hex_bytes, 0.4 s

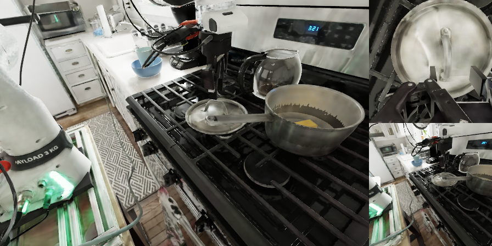R 63 262 469, 0 100 0, 45 0 89, 50. Camera 385, -7 62 78, 99 11 0

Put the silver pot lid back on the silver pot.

8067F697081C7DF804703
